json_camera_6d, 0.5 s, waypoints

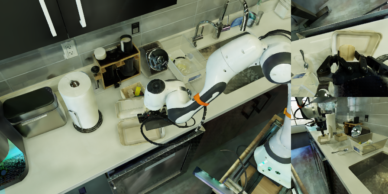R 27 125 1218, -4 49 87, -97 20 -15, 63. Camera 1164, 0 -59 -81
{"arm": {"position": [0.027, 0.125, 1.218], "rotation": [0.250, 0.851, -0.463, -0.968, 0.200, -0.154], "gripper": 0.063}}

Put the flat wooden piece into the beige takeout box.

{"arm": {"position": [0.012, 0.155, 1.269], "rotation": [0.205, 0.867, -0.454, -0.978, 0.166, -0.124], "gripper": 0.023}}
